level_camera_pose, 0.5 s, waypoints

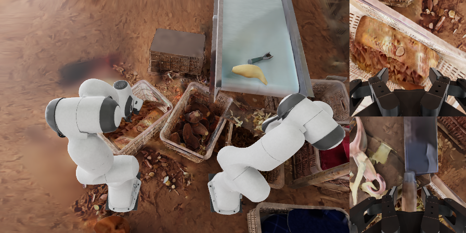R 680 1233 437, 9 99 5, 51 0 -86, 42. L -257 1136 588, 0 100 -1, -29 0 -96, 70. Camera 1537, 1 89 46, 100 -1 0
R670808359509599505551500414042 L436784397500600499471500404070

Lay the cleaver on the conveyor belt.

R670808359509599505551500414001 L436784397500600499471499404070
